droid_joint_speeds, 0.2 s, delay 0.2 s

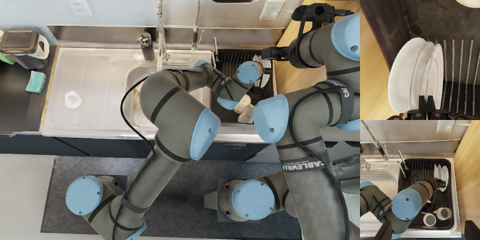R joints -73 -55 -112 -77 84 16, 380 -315 598, 46 1 -89, 0 -100 -1, 88. L joints -129 -142 -85 -6 91 147, 570 -375 190, 47 -36 -81, 19 93 -31, 5. Camera -13 -42 1204, 31 2 -95, 3 -100 -1

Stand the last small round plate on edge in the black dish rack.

[0.00, 0.00, 0.00, 0.00, 0.00, 0.00, 0.00, 0.00, -0.02, 0.00, 0.02, 0.00, 0.00, 1.00]
